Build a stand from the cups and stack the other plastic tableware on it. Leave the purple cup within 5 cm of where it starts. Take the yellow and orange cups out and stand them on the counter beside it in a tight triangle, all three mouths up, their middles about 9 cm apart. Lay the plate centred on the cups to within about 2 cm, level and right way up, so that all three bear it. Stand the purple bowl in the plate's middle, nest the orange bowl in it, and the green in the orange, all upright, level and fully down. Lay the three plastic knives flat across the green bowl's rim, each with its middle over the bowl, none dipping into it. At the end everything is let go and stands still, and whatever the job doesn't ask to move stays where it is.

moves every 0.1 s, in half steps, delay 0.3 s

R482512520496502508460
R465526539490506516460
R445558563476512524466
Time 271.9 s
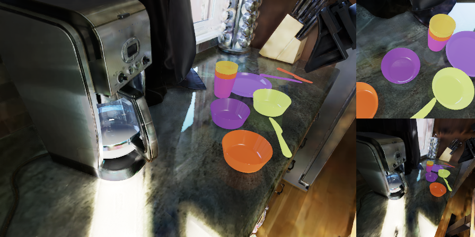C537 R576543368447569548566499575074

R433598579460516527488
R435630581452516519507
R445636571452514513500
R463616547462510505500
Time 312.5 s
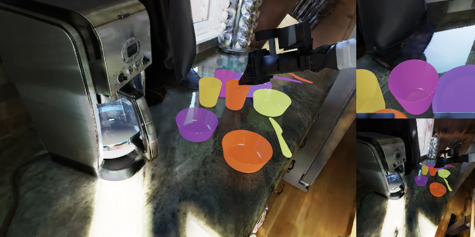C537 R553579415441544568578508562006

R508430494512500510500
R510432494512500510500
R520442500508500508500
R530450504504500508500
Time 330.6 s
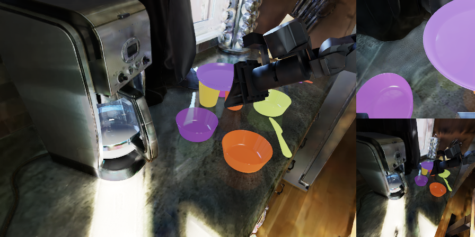C537 R534577376439558554576525560026

R458506525504498512500
R470518514500498506500
R476508512500498506500
R478500510500498508500
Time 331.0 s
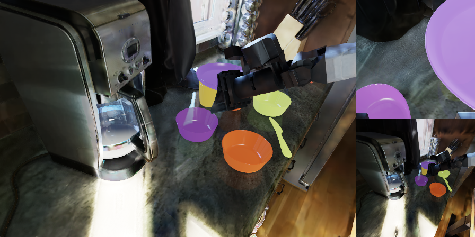C537 R528586381440558554577524560026

R480492510502498510500
R480488510502498510500
R480488510502498510500
R482490508502498508500
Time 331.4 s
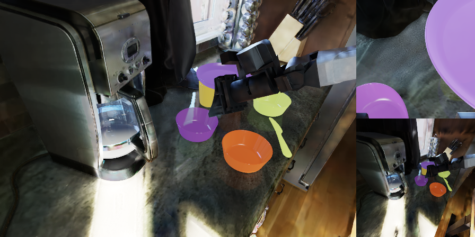C537 R527589382440559554577523559026

R484492508500498508500
R486494506500498506500
R490492504
R492488504
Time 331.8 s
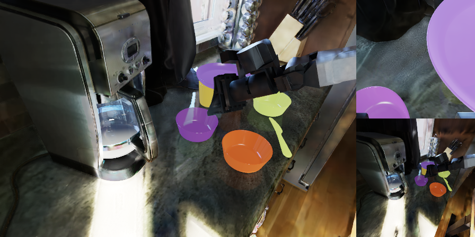C537 R526588382439558555577524560026

R494486504
R496490502
R500496502
hold
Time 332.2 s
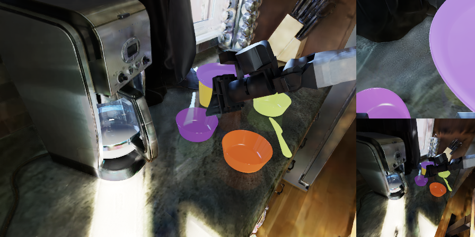C537 R525589382438557554576525560026

hold
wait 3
R502502498500500498474
R502502498500500498474
R502502498500500498487
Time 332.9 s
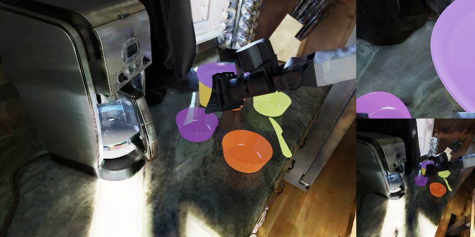C537 R524587383437556554575526560026

hold
hold
hold
R504452500502500504500
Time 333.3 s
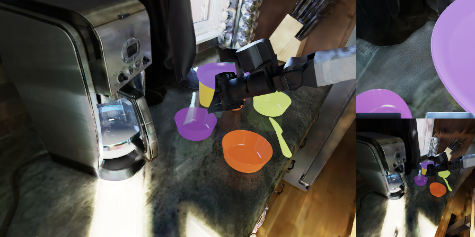C537 R524587383437556554575526561000

R508402500504500508500
R512396504502500504500
R518400506500498500500
R522426508
R522454506
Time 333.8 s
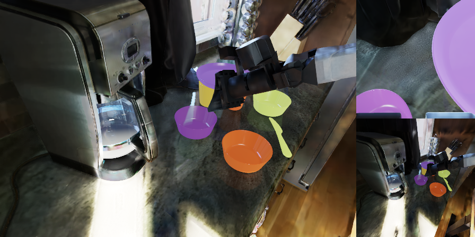C537 R524584383437556554575526560000

R520476498
R514480492
R510480490
R508476492
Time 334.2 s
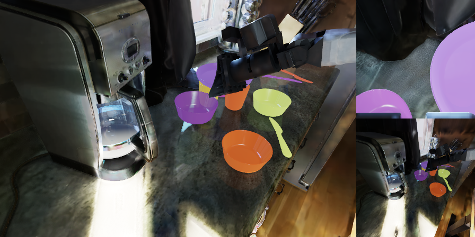C537 R524575387437555555576526560000

R506474492
R506474494
R504474494
R504472496
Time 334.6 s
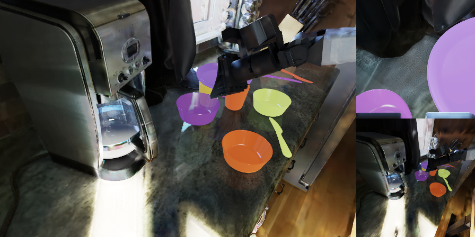C537 R525576386438557554576525560000

R502474498
R502480500
R500490502
hold
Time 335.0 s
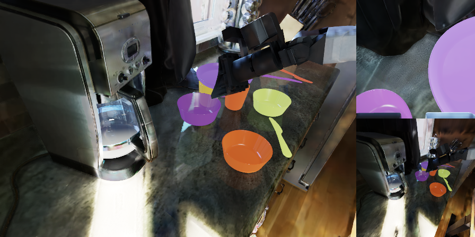C537 R526575385438558553575526561000

R500506502
R500506502
R500506502
R500506500
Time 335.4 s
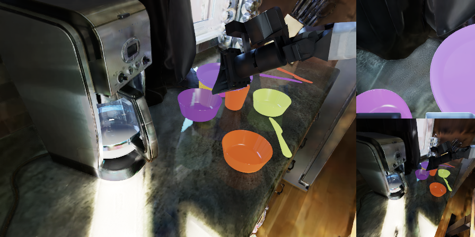C537 R526572385437556554575526561000

R500506500
R498506500
R498506500
R498506500
R500506500
R510472508
R520438518
R528428528498500494500
R533442531494498488500
R537460537494496486500
R539484543490494484500
R545502559492494484500
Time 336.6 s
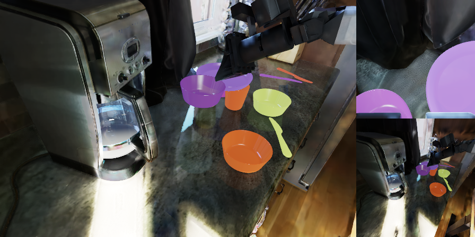C537 R528560389436553555575527561000

R549506571494494488500
R551518583496492490500
R548526591496490492500
R538542597498490492500
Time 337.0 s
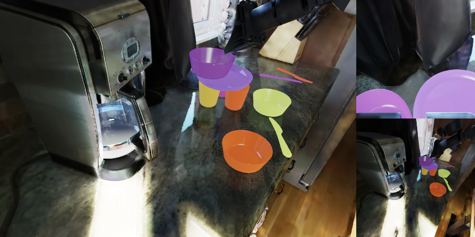C537 R534546399435551557574526562000

R532554597500490494500
R527560574502494496500
R527556552504496500500
R513562532502498500500
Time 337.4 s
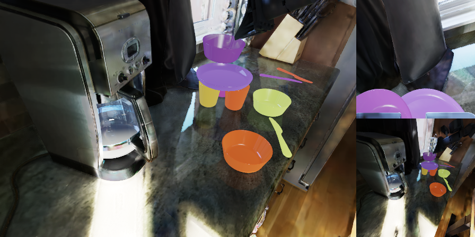C537 R544543417435548559574524562000

R506560520502498502500
R498552510500498500500
R492554504498498500500
R492528504
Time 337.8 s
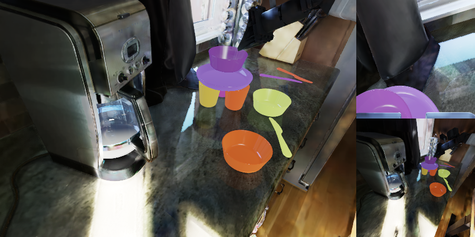C537 R550556425438554557576524561000

R492516504
R492506504
R492502504
R494504502
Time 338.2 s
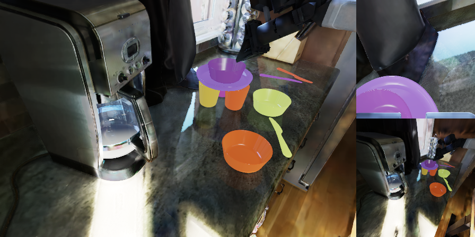C537 R550564425439557555576524560000

R494506502
R496504500
R496496500
R498496498
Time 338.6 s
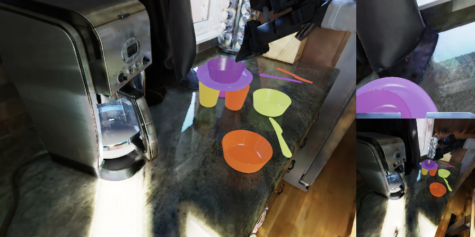C537 R550565426438556555576524561000

R500494496
R500494496
R500496496
R500496498
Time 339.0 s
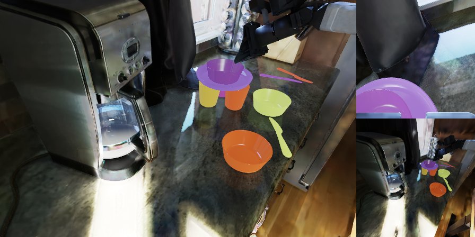C537 R549565426438555555575524561000

R500496498
hold
hold
R504482498502500502526
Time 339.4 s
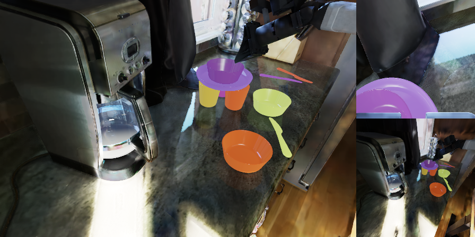C537 R549565426437555555575524561000

R506464496506500504526
R510450494508500504520
R512446492508500506500
R512446492508500506500
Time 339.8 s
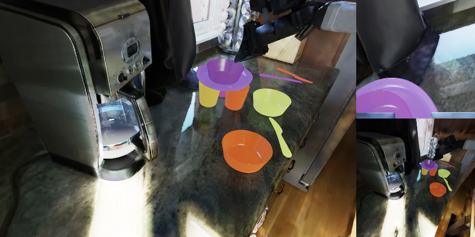C537 R549564426437555556575524561016

R514452494508500504500
R516458490506498504500
R516460484506498504500
R517464460508492504500
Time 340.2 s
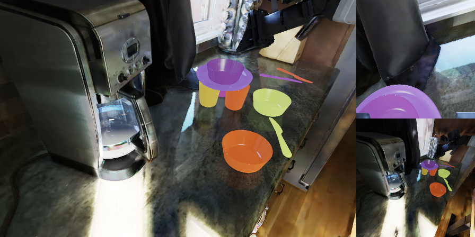C537 R551555424435549558574524563025

R519470438508488502500
R518494408506478500500
R512512390506470500500
R512542370502460498500
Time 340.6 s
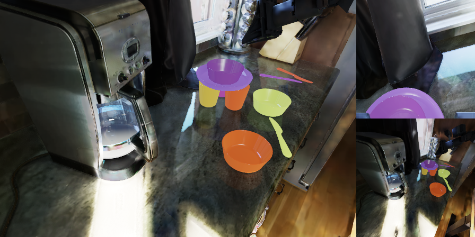C537 R553547419433545559572523565025

R508560358500454496500
R510568354500452496500
R512568354500452496500
R514564358500456496500
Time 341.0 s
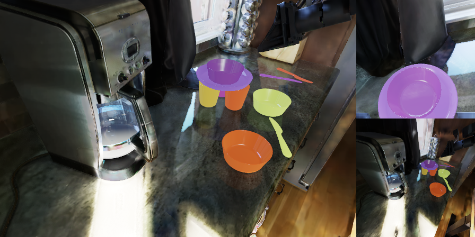C537 R559548400426544551564523574025

R516562364500460498500
R512560384498468498500
R510558402496476496500
R503556434494484492500
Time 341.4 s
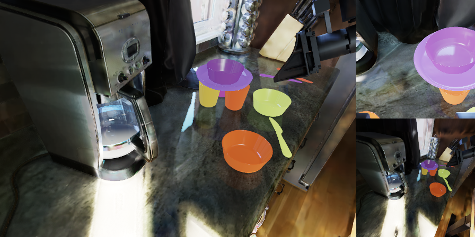C537 R564558375418547532547523585025

R499562456490490490500
R496548480492494490500
R496538492494498492500
R496522498496498494500
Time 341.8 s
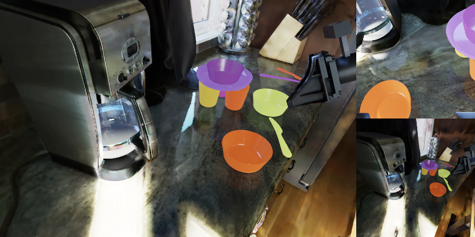C537 R567565359415548522537524590025

R496522500496498496500
R496522500496498496500
R496522500496498496500
R496518500
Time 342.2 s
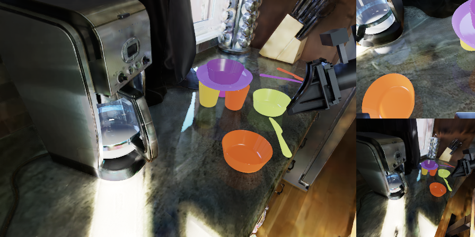C537 R567568357416550519536525590025

R496516502
R496514502
R496510500
R498504500
hold
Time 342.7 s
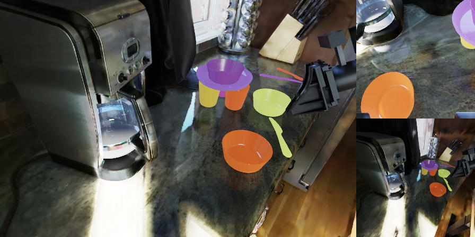C537 R567569357416551519536526590025

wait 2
R476502510504502502500
R452504521508504506500
R421514531508506510500
R405520544510512510500
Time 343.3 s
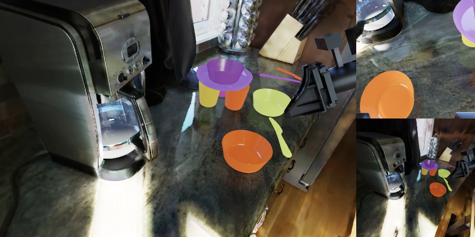C537 R566570357416552518535526590025

R413534541506514508500
R425540533504514506500
R448536527502512504500
R466536519500512502500
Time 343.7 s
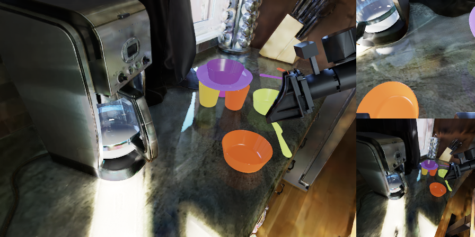C537 R555576358415550515531525592025

R484532512498510498500
R494528510498510496500
R498516510498510498500
R500508512498510498500
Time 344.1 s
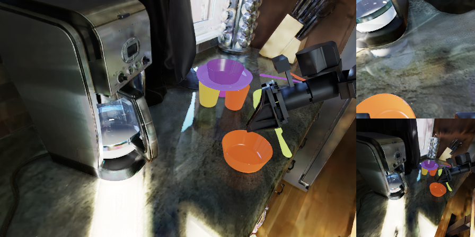C537 R546584359415550515531525592025

R502504512498510498500
R502502512500510498500
R502502512500510498500
R502502512500510498500
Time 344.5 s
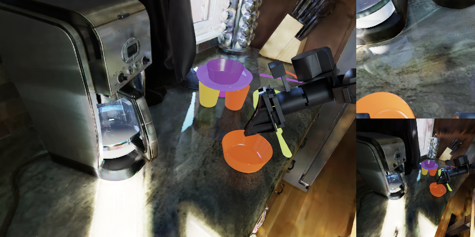C537 R546587359415551515531525591025

R500502510500508500500
R500500506
hold
hold
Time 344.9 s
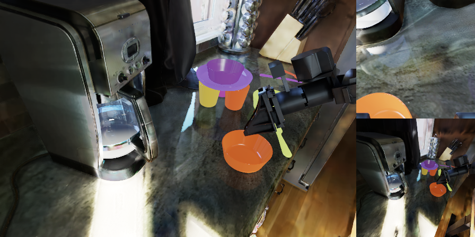C537 R546587360416552517534525591025

hold
hold
hold
R500502498498498498475
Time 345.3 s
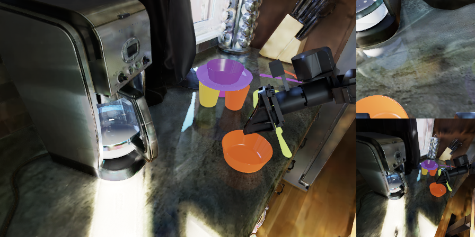C537 R546587361416551519536525590025

R500500498500498500475
R500500498500498500488
hold
hold
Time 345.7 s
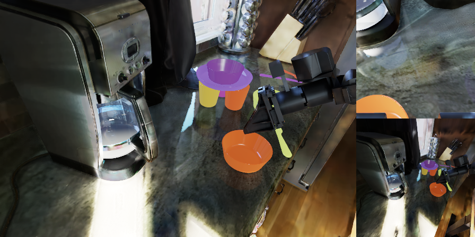C537 R546587361416551519536525590006

hold
R502460498502498502500
R502420498504498506500
R506406502502498502500
R506396508502498502500
R504408514
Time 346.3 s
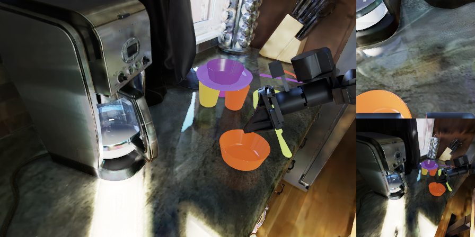C537 R546587361417552519536525590000

R502434514500498500500
R508458508
R510470506
R508480504
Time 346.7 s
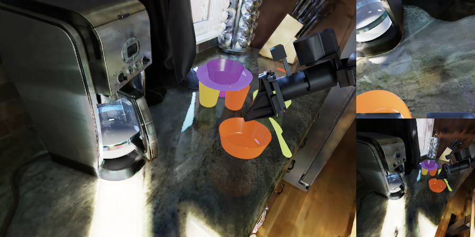C537 R544578362416552519536525590000

R508482504
R506478506
R504476506
R502478506
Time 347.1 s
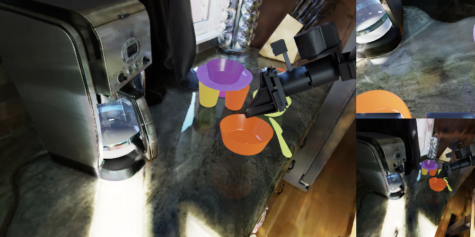C537 R545576362417553518536525590000

R500482502
R500492498
R502496498
R502496500
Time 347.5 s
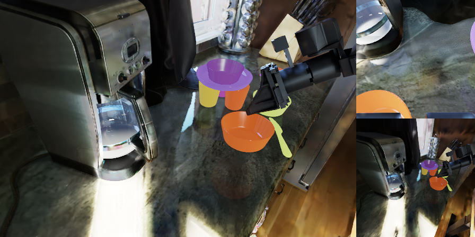C537 R545574363417553518536525590000

R500494500
R500494502
R500494502
R500494502
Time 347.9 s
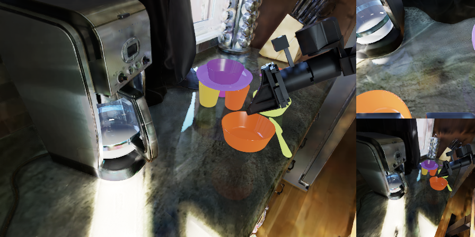C537 R545574363417553517535526590000

R500494500
R500494500
R500494500
R500494500
R506474522502506502500
R515452544502512502500
R525440574500522498500
R531444587498530494500
R538458601494542488500
R540478613488550482500
R538492623484558480500
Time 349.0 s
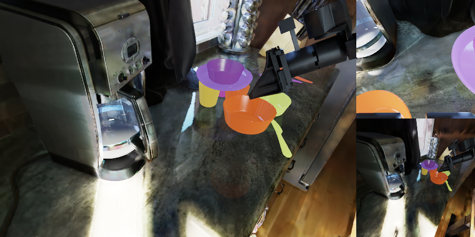C537 R547563371416549525540524588000

R538494629484562482500
R532492625488558486500
R526490622490552490500
R514506614492546492499
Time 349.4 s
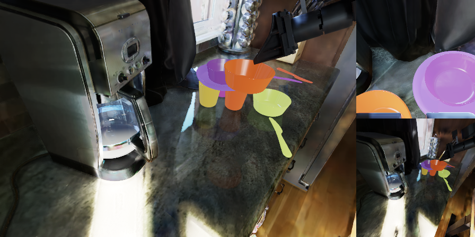C537 R551549387422547540555522581000

R506524608492540494499
R494552606492534496500
R484568606494532498500
R481594590492524496500
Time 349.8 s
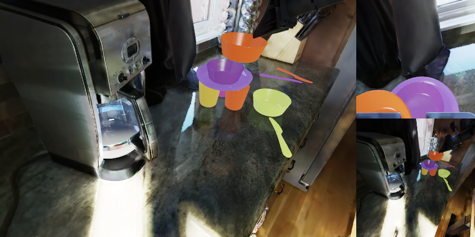C537 R553538408434545560573521565000

R481606574494518498500
R489588550498514500500
R495574534500510502500
R496582522496508498500
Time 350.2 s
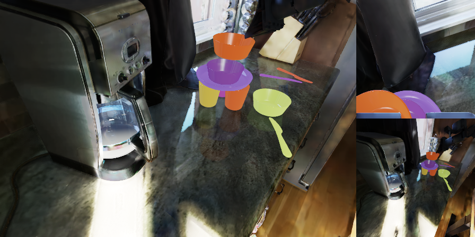C537 R551544420442548566580521556000

R494582514492506496500
R494558512496506498500
R494540512498506500500
R494534514498506500500
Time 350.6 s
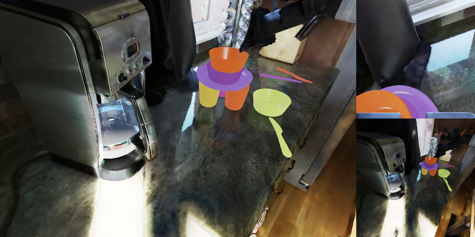C537 R551556423444551565581521554000

R496532512498506500500
R496532512498506500500
R496532512498506500499
R496530510498506498500
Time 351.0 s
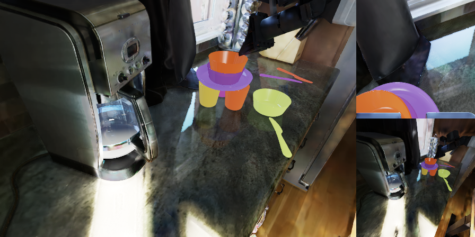C537 R551558423444552564582521554000

R498526508
R496520506
R496520504
R496518500
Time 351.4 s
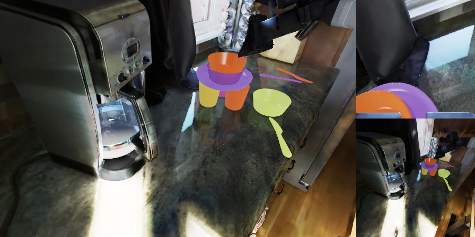C537 R551559424445552566582522552000

R498514498
R500506498
hold
hold
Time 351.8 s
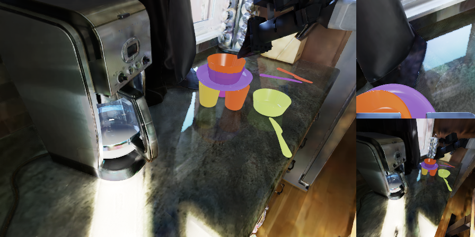C537 R551561425446552566583521551000

hold
R502482496502500502525
R506464494506500504525
R510450492508500506521
R512438490510500508500
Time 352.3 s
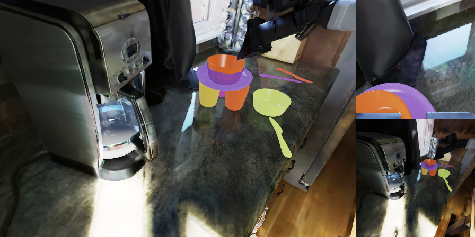C537 R551561425446552566583521551002

R516422488514500510500
R520408486516500512500
R530392484520498514500
R536382483522498518500
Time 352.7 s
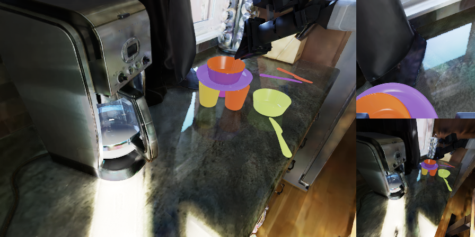C537 R551561425446552566583521551026

R559400469522498516500
R575420457518496512500
R597458436512494508500
R605478430510492508500
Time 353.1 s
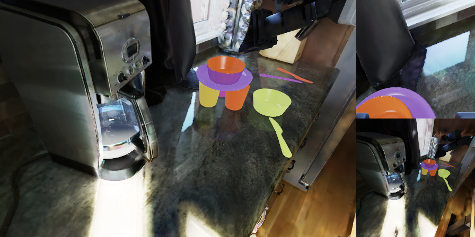C537 R554554424445547569583522551026

R615506422506490506500
R619516420506490504500
R617522422506488502500
R613524422506488502500
